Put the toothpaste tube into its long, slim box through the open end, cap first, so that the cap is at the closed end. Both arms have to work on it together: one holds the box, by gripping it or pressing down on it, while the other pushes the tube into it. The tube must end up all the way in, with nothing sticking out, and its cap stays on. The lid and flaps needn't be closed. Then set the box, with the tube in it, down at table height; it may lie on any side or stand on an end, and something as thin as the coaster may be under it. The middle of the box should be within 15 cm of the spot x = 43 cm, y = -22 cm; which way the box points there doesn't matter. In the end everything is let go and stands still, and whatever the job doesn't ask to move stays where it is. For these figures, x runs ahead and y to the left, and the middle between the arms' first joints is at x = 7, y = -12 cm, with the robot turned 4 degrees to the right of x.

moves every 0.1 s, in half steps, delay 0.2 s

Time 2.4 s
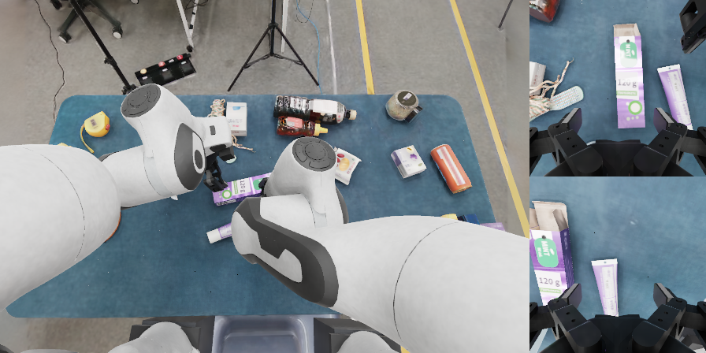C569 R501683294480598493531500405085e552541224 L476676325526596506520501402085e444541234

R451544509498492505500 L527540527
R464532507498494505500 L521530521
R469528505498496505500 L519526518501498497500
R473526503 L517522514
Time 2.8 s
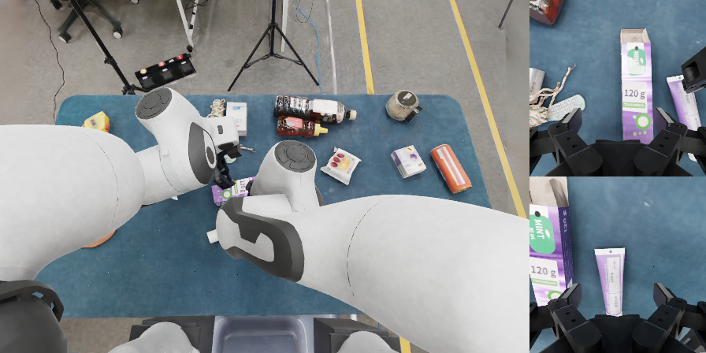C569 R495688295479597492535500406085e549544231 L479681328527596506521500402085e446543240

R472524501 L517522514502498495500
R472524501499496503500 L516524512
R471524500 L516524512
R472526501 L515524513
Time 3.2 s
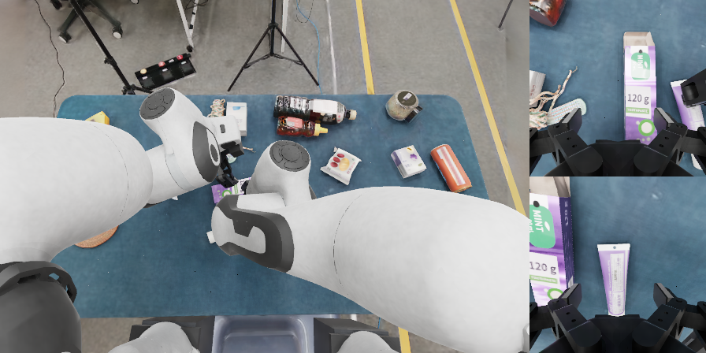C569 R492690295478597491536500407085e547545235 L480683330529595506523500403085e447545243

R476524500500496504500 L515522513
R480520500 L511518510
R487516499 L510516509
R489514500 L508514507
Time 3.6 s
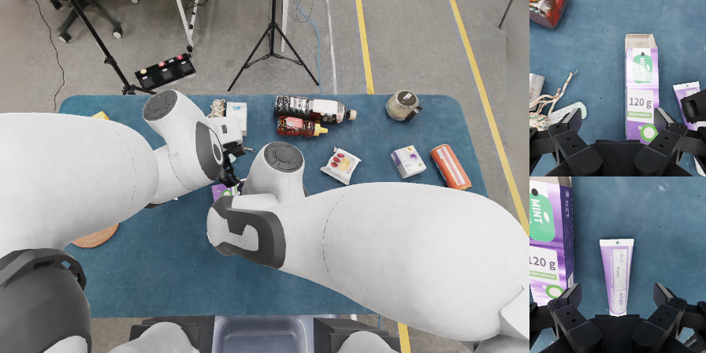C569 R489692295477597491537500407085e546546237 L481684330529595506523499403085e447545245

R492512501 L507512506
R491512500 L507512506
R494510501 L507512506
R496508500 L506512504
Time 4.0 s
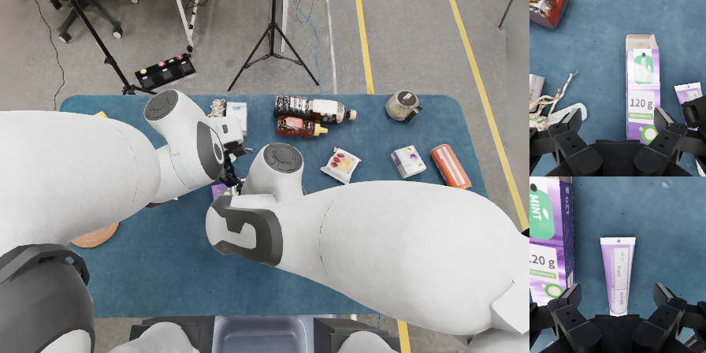C569 R489693295476597491538500407085e545547238 L482685331530595507523500403085e448546246

R498504501 L505508502
L503504501
hold
hold
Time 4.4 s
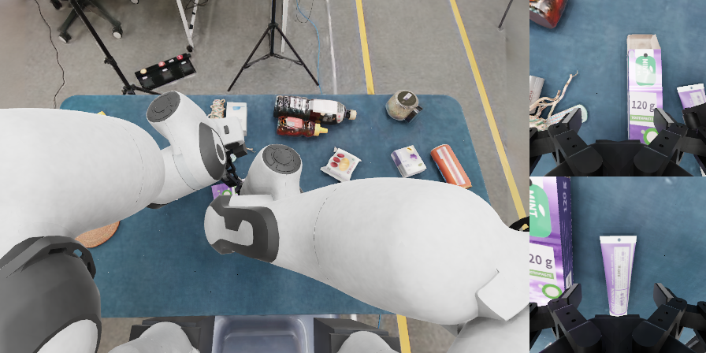C569 R488694295476597490538500407085e544547239 L482686331530595507523500403085e448546247

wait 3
R497516497
R493532494
R490544493
R493540494
R493540494
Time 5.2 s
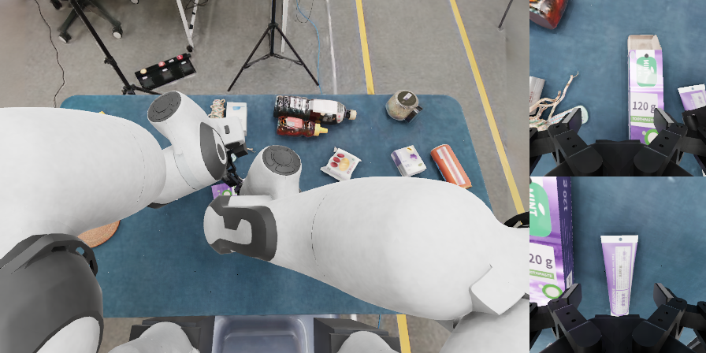C569 R487696295476597491538501407085e544548240 L483686331530595507522500403085e448546247

R493534499
R493530499
R493528499
R493526499
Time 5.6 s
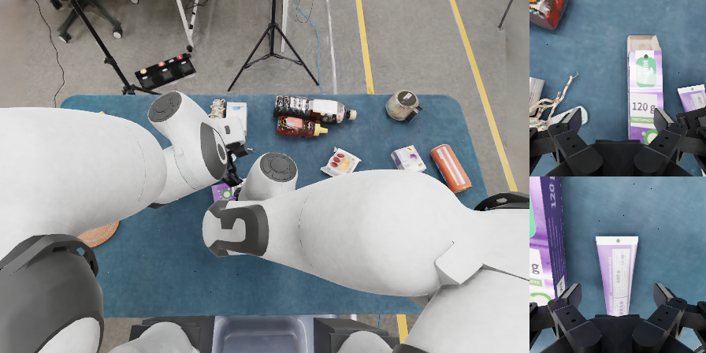C569 R486701294476597491538500407085e542550244 L483686331530595507522500403085e448546247

R493526499
R493526499
R496520500
R497516499
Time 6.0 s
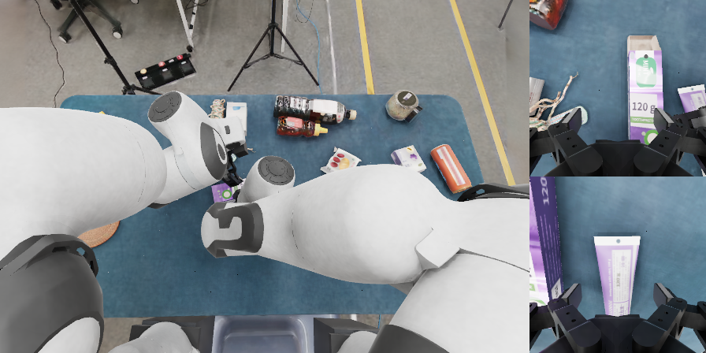C569 R486703294476597491538500407085e540552246 L483686331530595507522500403085e448546247

R498510501
R500506500
R500504500
R500504500
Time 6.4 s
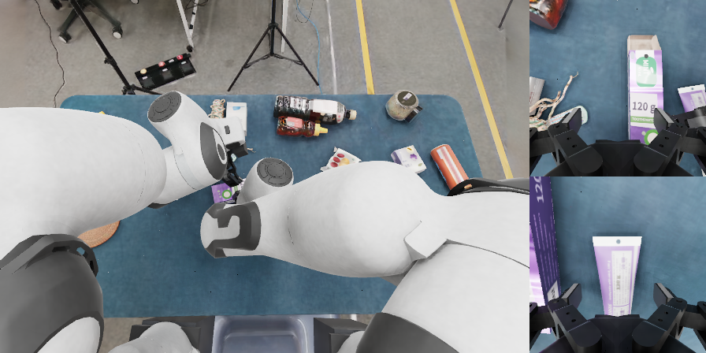C569 R485705294476597491538500407085e540553248 L482686331530595507523500403085e448546247

R500504500
R500504500
hold
hold
R500500500500500500460
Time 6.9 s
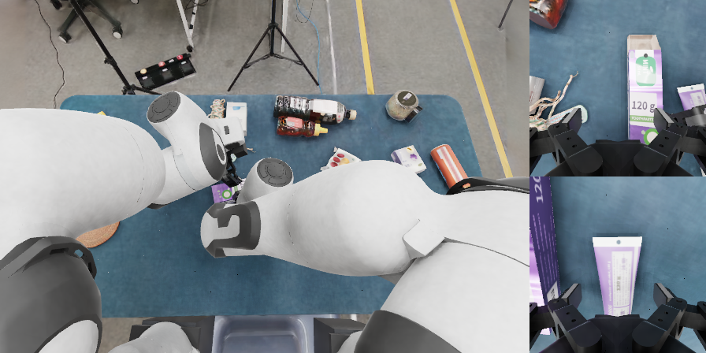C569 R485705294476597490538500407085e540553248 L482686331530595507523500403085e448546247

R500500500500500500460
R500500500500500500460
R500500500500500500460
R500500500500500500460
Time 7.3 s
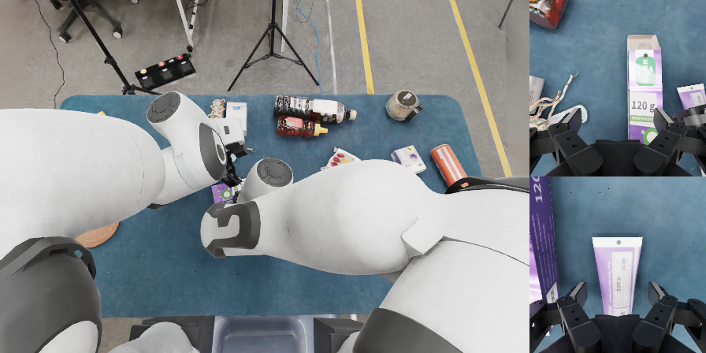C569 R485706294476597490538500407067e540554248 L482686331530595507523500403085e448546247

R500500500500500500460
R500500500500500500460
R500500500500500500460
R500500500500500500460
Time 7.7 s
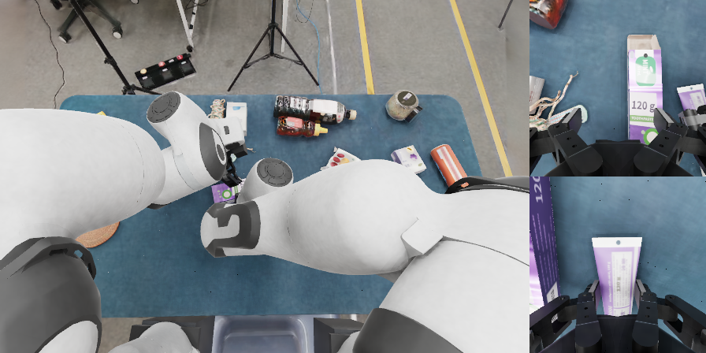C569 R485706294476597490538500407040e540554248 L482686331530595507523500403085e448546247

R499500498500500500460
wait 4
R500478500
R500458500
R514432502499502498490
R526406504
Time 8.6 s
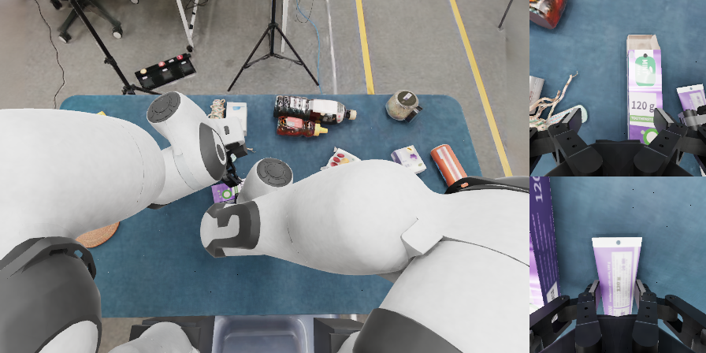C569 R485705294476597491538500407040e540553248 L482686331530595507523500403085e448546247

R543390503498504495490
R546404499499506494490
R569420498499508492490
R586432506500510491490 L501506497
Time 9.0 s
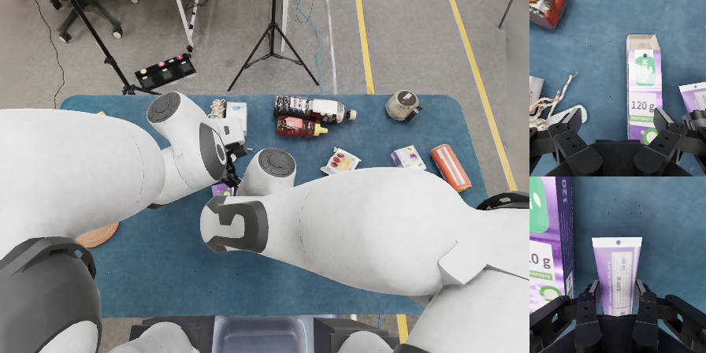C569 R486697296475596491538501407040e543549242 L482686331530595507523500403085e448546247

R602438512500512489490 L501506497
R589452502498510490490 L500504500
R590458501497512488490
R591462499497512488490
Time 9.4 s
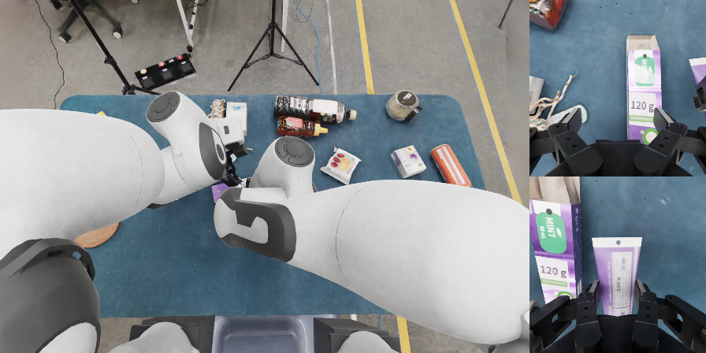C569 R495689299477597493534502406040e548545235 L482686331530595507523500403085e448546246

R599460502499512487490
R579466495498510490490
R582464496498510490490
R586462497498512490490
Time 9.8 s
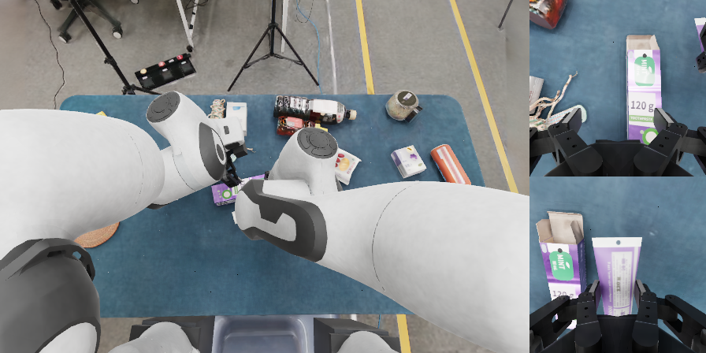C569 R506686302480598495530501404040e552543231 L482686331530595507523500403085e448546247

R597460501497514488490
R579466495498512490490
R582464496498512490490
R583464496498512490490 L502500504
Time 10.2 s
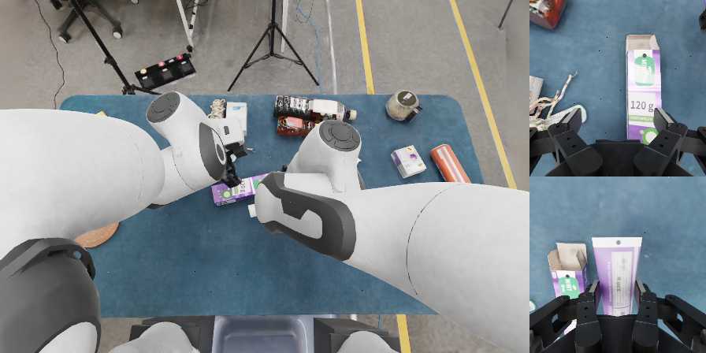C569 R517683305483598496525501403040e555542228 L482686331530595507523500403085e448546247

R596462499498512490490 L502500504
R576466494497510493490 L502500504
R581466495498512490490 L508506494
R583466496498512490490 L518512486
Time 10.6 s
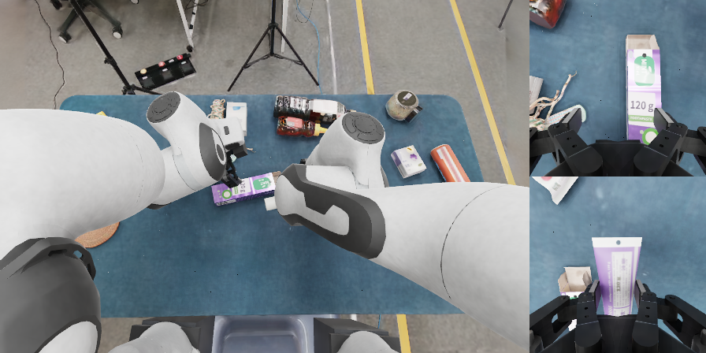C569 R528680308485599498521501402040e558541225 L482686331530595507523500403085e448546247

R593464498497512488490 L522518477
R573468492496510491490 L519516478
R576466494496512491490 L522520471
R580464497498512490490 L527524462
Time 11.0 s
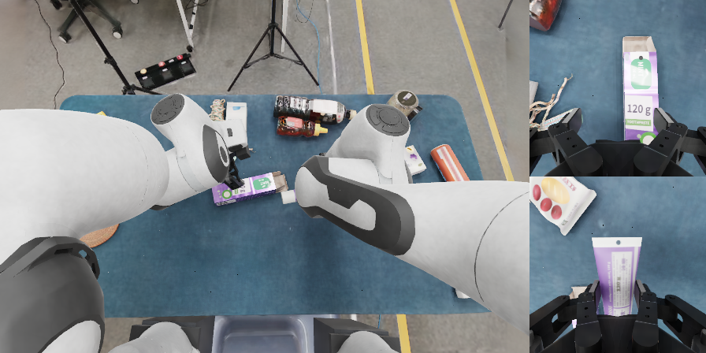C569 R541678311489599499516501401040e560540223 L485688329530595506521499402085e449547247

R593462502498514490490 L533528452
R574466500497512493490 L524522461
R572466500497512493490 L513514470
R568466500496510491490 L503508483
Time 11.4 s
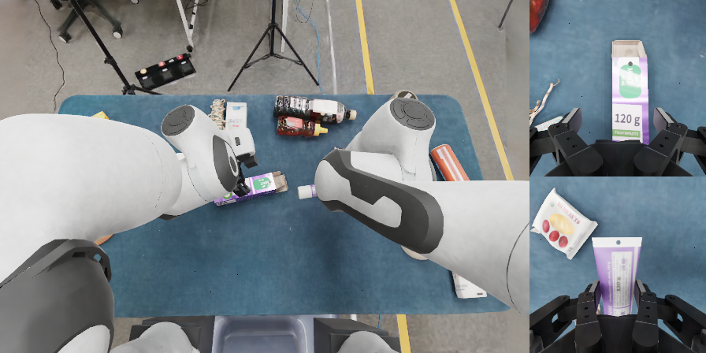C569 R551675313491600500511501401040e562540221 L490691324530595505522498403085e450547248

R568466500496510491490 L498504490
R564468500496510491490 L498502490
R556470499497510493490 L498502490
R548472494497510493490 L498502490
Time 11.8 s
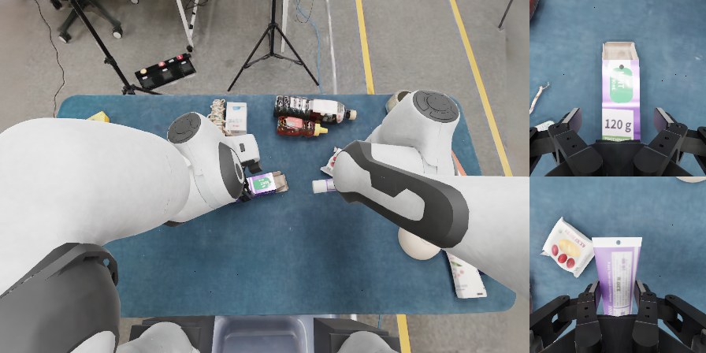C569 R559673315493600501508501400040e564540221 L491692323530595505523498403085e451547248

R541474493495508494490 L498502490
R535476491495508494490 L499502492
R531478491495506494490 L499502492
R531478491495506494490 L499500494
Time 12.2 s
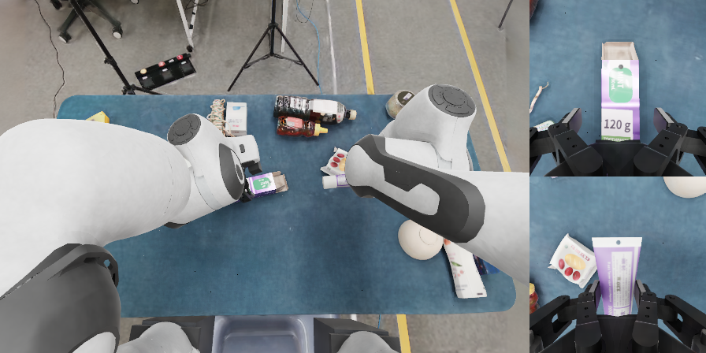C569 R565671317495600501506502400040e564540220 L491692322530595506523499403085e451547248

R530478489495506494490 L498498496
R530480489496508495490
R526480489496506495490 L500496500
R520482487496506495490 L500496500
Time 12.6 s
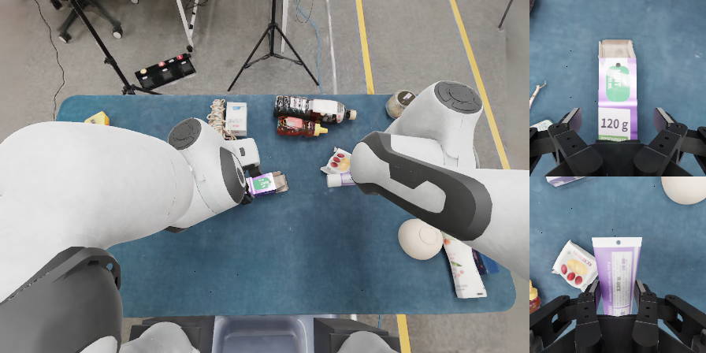C569 R568670317496600502505502400040e565540220 L490693321530595507523500403085e452547248

R516482486496504495490 L500496500
R513484485496504495490 L500496500
R513484485496504495490 L500496500
R513484485496504495490 L500496500
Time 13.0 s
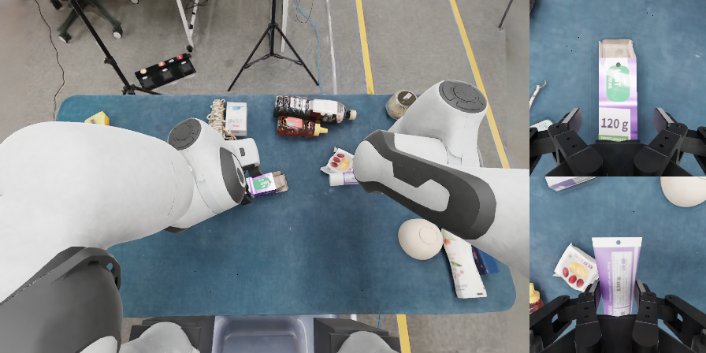C569 R569670318496600502504502400040e565540220 L490693321530595507523500403085e452547248

R510484487497504497490 L500496500
R505486491
R499492494
R497498497
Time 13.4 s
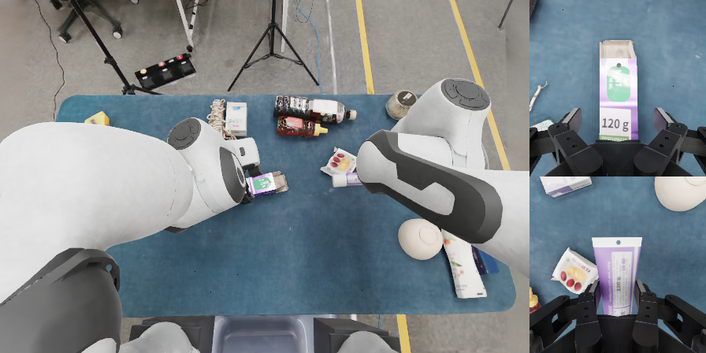C569 R571668316497600500503500400040e565540219 L490692322530595507523500403085e451547248

R495502498
R495506498
R497506499
R499506498
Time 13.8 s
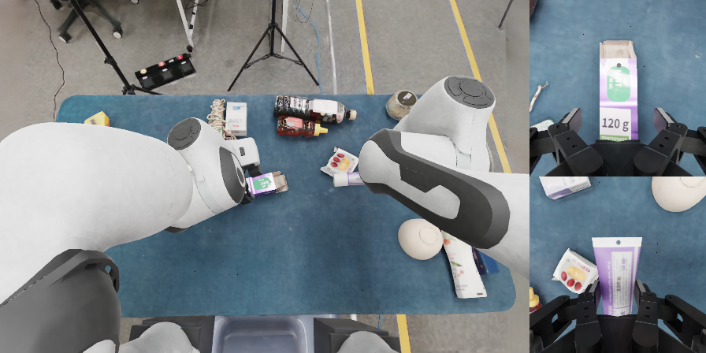C569 R570667316497600500502500400040e565539218 L490692322530595507523500403085e451547248

R502506499
R502504499
hold
hold
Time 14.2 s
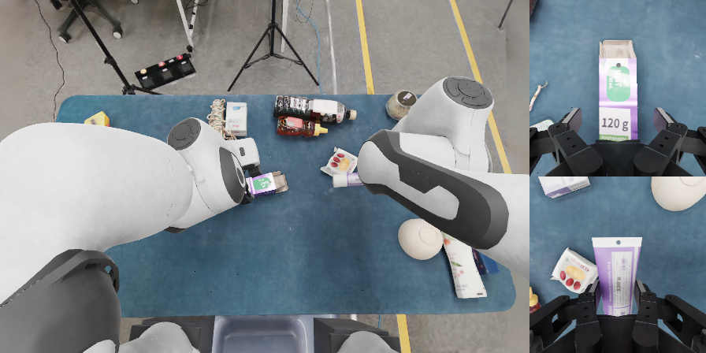C569 R570668315497600500502500400040e565539218 L490692321530595507523500403085e451547248

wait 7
L507518501
L510532502
L514542502
L511542506
L510544513
L509544520
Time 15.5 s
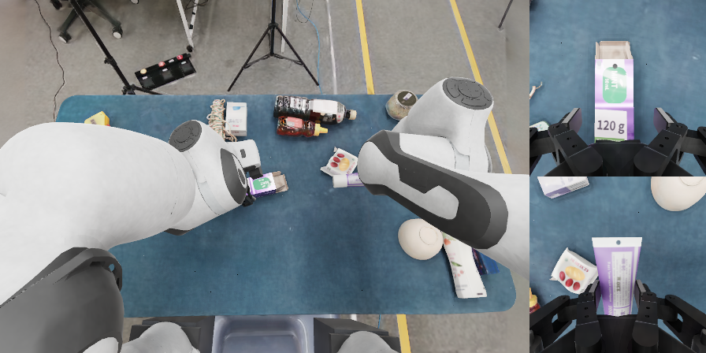C569 R570668315497600500502500400040e565539218 L492694319530595506523498403085e452548249

L511542524
L511542524
L509540525
L509540525
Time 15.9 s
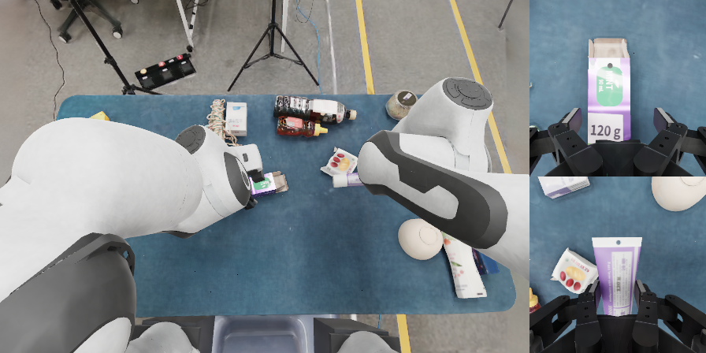C569 R570668316497600500502500400040e565539218 L492697319530595505523498403085e453549251

L507538525
L507532525
L504528524
L502522523
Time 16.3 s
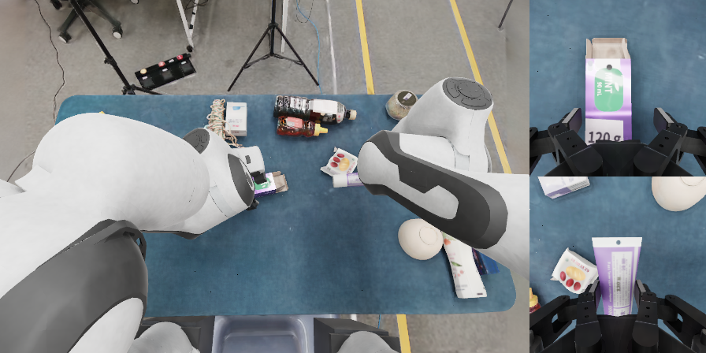C569 R570668316497600500502500400040e565539218 L494700319530595505523498403085e454551254

L501520522
L501518522
L501518522
L501518517
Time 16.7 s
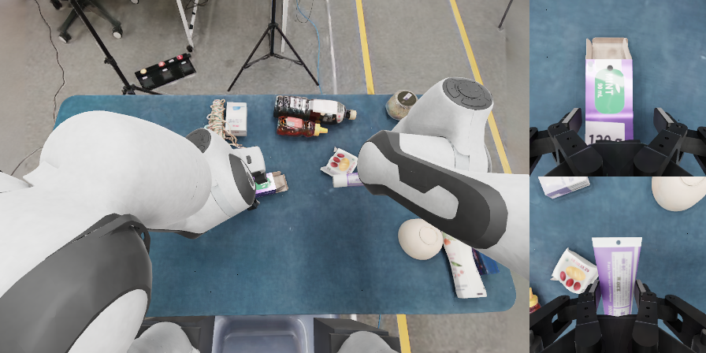C569 R570668316497600500502500400040e565539218 L494701320530595506523499403085e454552256

L501514513
L501508506
hold
hold
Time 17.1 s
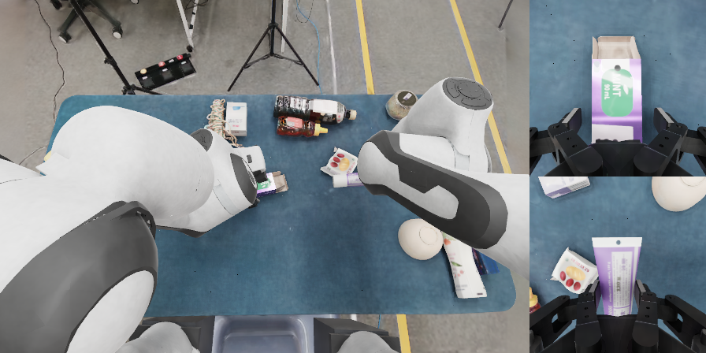C569 R570668316497600500502500400040e565539218 L494703322530595507523500403085e454553258

L499494498
L499494498
L499496498
L499496498
L499496498
L499496498
L499496498
L499496498
L499496498
L498496496
L498496496
L498498496
L498498496
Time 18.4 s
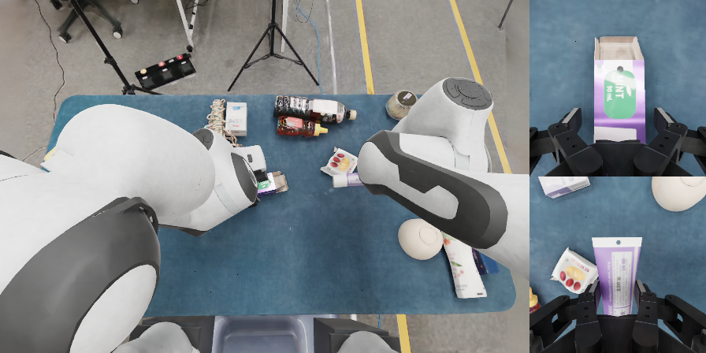C569 R570668316497600500502500400040e565539218 L494704323530595507523500403085e454554259

L498500495
L498500495
L498500496
L499500498499500498460
L500500500499500498460
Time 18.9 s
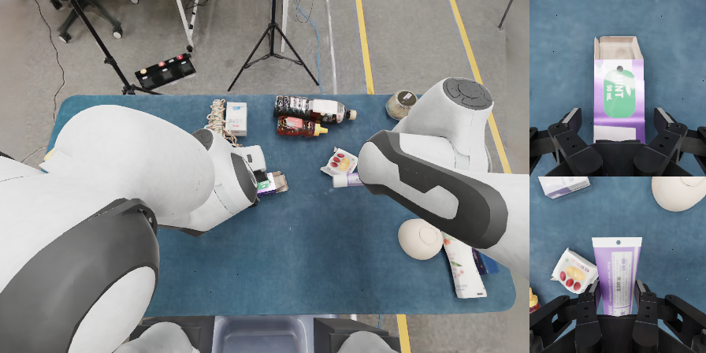C569 R570668316497600500502500400040e565539218 L494703322530595507523500403085e454554258

L500500500499500498460
L500500500500500500460
L502500499500500500460
L502500499500500500460
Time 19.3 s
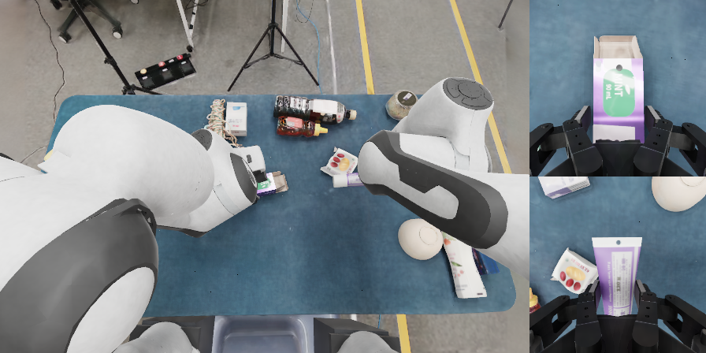C569 R570668316497600500502500400040e565539218 L494703322530595507523500403060e454554258

L502500499500500500460
L500500500500500500460
L500500500500500500460
hold
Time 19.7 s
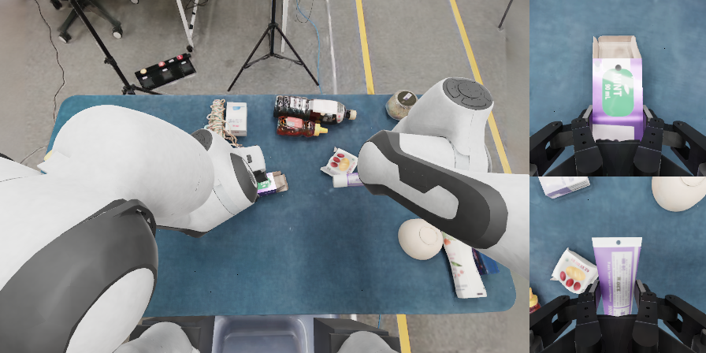C569 R570668316497600500502500400040e565539218 L494703322530595507523500403051e454553258

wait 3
L500488500
L500476500
L507448497499502498490
R498500501 L514424492499504498490
L514420487
